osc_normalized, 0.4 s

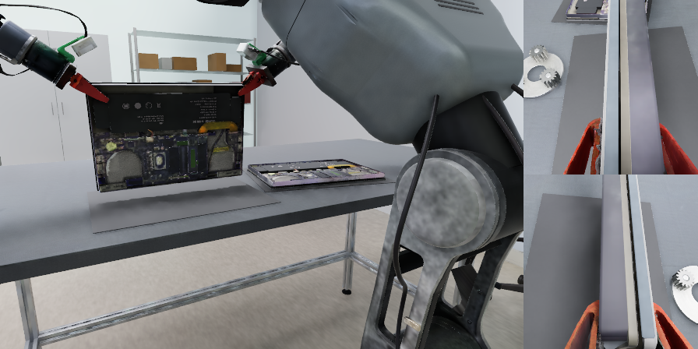R 300 58 255, 12 79 -60, 99 -5 12, 23. L 314 380 244, 4 -82 -57, -99 4 -12, 22. Camera -509 451 254, 85 -48 -23, -49 -87 0

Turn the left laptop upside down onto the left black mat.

[-0.135, 0.009, 0.007, 0.005, 0.100, 0.001, 0.84, -0.139, 0.008, 0.003, -0.003, 0.103, -0.001, 0.84]
